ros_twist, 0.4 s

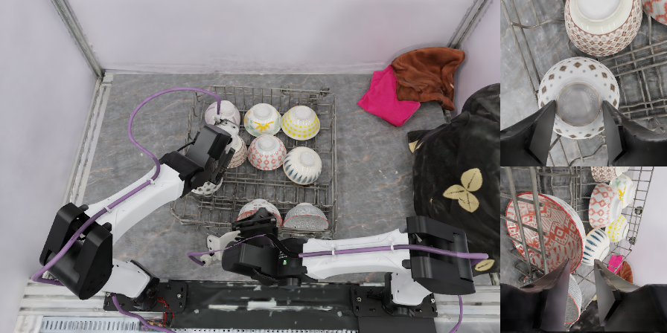R 172 22 139, 79 30 -54, 56 0 83, 29. L 321 166 126, 66 -2 -75, -35 -89 -29, 51. Camera -143 26 978, 48 2 -88, 2 -100 -2

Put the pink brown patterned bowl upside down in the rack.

right_twist: {linear: {x: 0.036, y: 0.010, z: -0.027}, angular: {x: -0.06, y: 0.03, z: -0.09}}
right_gripper: {position: 0.028}
left_twist: {linear: {x: -0.007, y: 0.004, z: -0.071}, angular: {x: 0.01, y: 0.03, z: -0.01}}
left_gripper: {position: 0.010}
